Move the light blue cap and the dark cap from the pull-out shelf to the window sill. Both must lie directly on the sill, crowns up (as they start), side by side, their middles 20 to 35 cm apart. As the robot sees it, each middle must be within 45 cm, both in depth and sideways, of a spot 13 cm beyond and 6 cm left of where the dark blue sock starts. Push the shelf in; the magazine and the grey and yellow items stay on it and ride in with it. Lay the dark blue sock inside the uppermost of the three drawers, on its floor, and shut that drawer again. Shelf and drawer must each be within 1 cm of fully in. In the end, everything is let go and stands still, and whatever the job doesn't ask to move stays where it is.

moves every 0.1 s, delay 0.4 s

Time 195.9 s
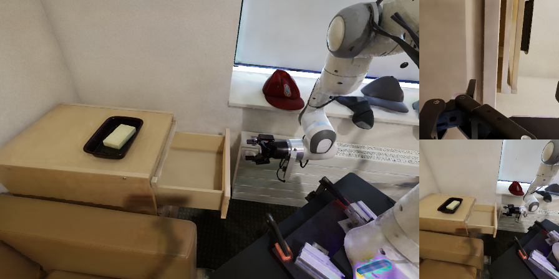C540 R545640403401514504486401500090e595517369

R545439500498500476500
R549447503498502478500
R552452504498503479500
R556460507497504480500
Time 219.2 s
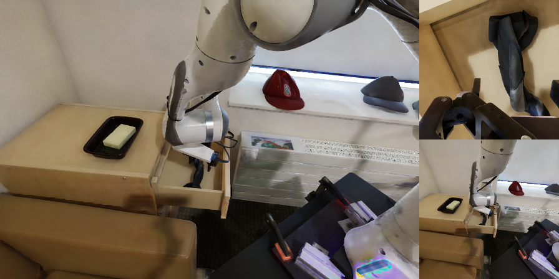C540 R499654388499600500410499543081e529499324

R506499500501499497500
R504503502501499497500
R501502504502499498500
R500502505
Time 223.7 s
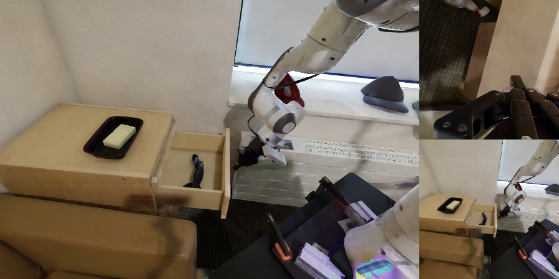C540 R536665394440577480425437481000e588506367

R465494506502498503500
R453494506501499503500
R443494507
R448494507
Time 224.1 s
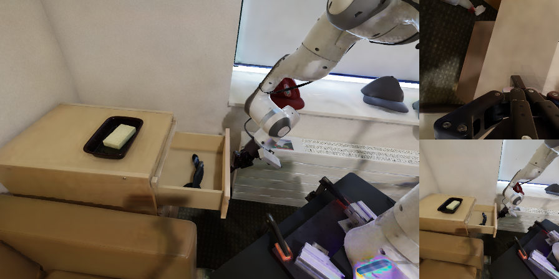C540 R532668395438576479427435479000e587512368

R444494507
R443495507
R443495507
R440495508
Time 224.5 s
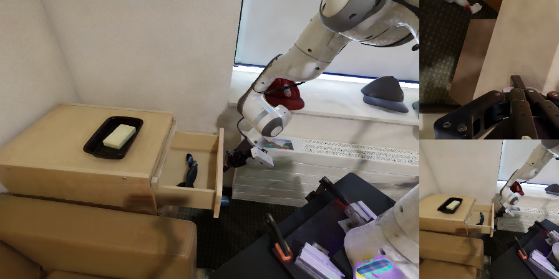C540 R523668396438575478428434478000e583513368

R438495508
R438495508
R437495508
R437495508
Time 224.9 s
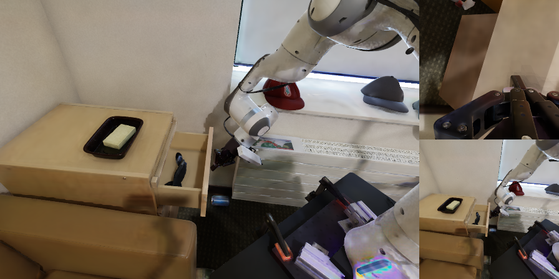C540 R511668397438575478428434477000e576515367

R439495507
R442496507
R447496507
R453496507
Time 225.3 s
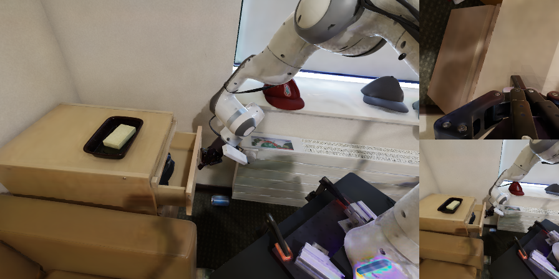C540 R497668398438575478428434478000e569519365

R464496506
R469496506
R473496505
R475496505
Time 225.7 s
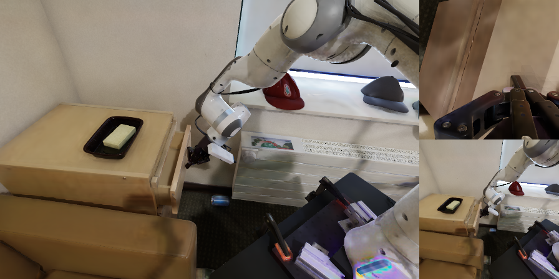C540 R483668399438575479428434478000e562522362

R479496505
R480496505
R481496505
R480496505
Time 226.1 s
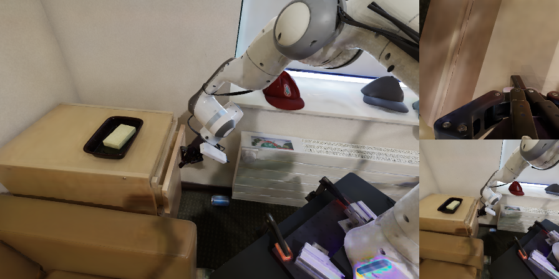C540 R477668399437575479428434478000e558525361

R479495505
R480495505
R482495504
R485495504
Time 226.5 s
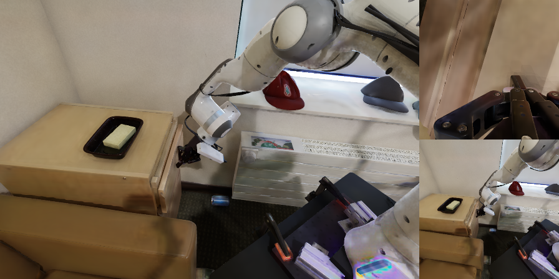C540 R474668399437575479428434478000e557526360

R488495504
R489495504
R490495504
R490495504
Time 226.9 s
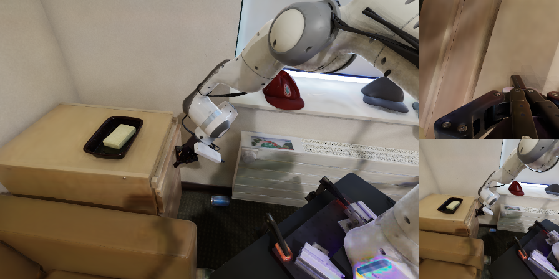C540 R472668400437575479428434478000e556527360

R492495503
R494496502
R497497501
hold
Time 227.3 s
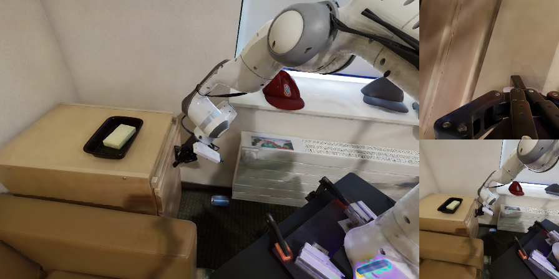C540 R471668400437575479428434478000e556527359

R499498500
R514498499
R529498498
R534497497
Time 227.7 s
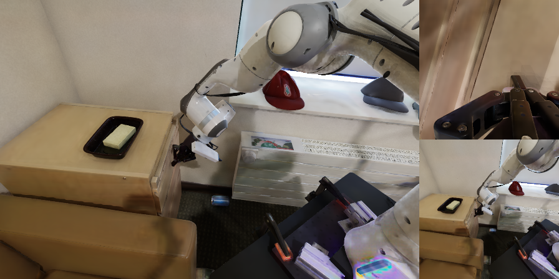C540 R469668401437575479429434478000e555528359

R545487495500500501520
R552474492500499501520
R552453489500499501540
R551436487499499500540
R540444484499499500540
R540439480499499500540
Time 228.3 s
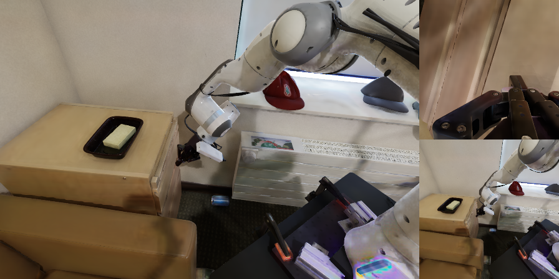C540 R475668402437575480429434478008e558526361

R543437477499498500540
R537451477499498500540
R532465479499499500531
R525480481499499500522
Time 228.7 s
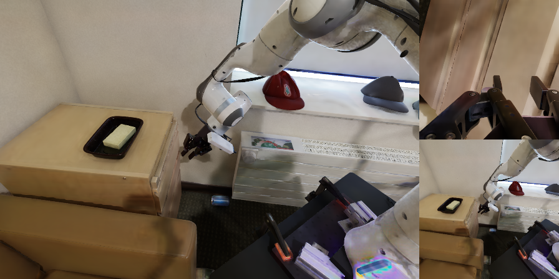C540 R484656405436575481429433478045e565514362

R520490481498499501513
R518494483
R517495485
R515495488
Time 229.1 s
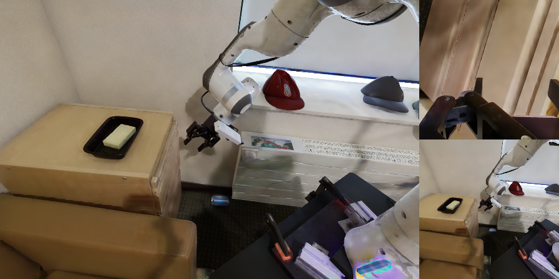C540 R489644403437575481428434477082e568501360

R512496490
R507497492
R502499494
R499501497
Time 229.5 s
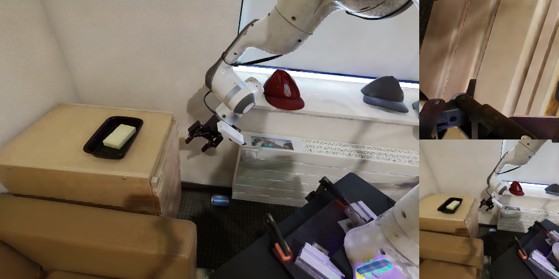C540 R492643401436574480429433478090e570499360

R497502499
R497503501
R497503501
R498503502
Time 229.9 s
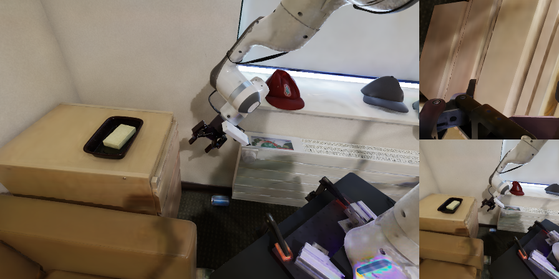C540 R495642399436574479429433478090e571497359

R498503502
R498503502
R498503502
R499503502
R499503503
R499503503
R500503503
R500503503
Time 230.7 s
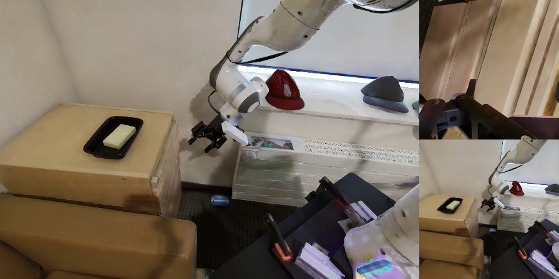C540 R494641398436574479430433478090e571496359

R500502502
R501502501
R501501501
hold
hold
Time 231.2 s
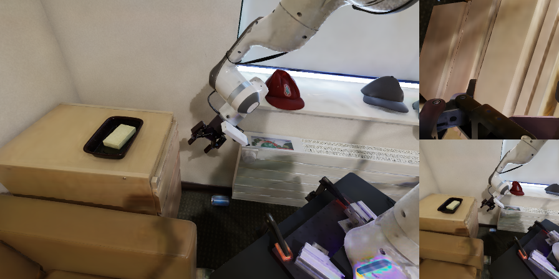C540 R494642399436574479430432478090e571497359

hold
hold
hold
hold
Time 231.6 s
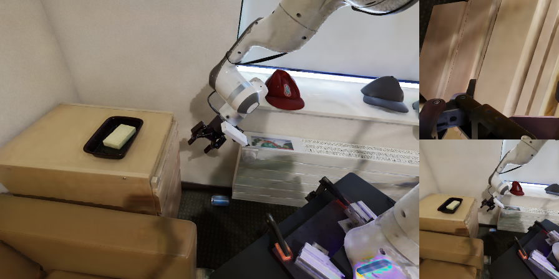C540 R494642399436574479430432478090e571497360

hold
hold
hold
hold
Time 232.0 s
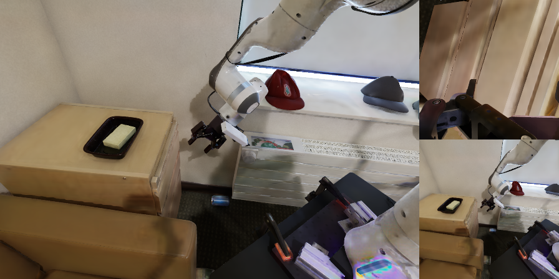C540 R494642399436574479430433478090e571497360

hold
hold
hold
hold
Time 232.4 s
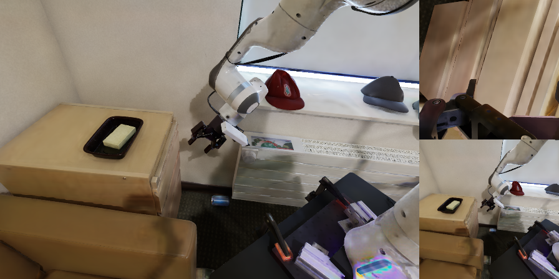C540 R494642399436574479429433478090e571497360

done
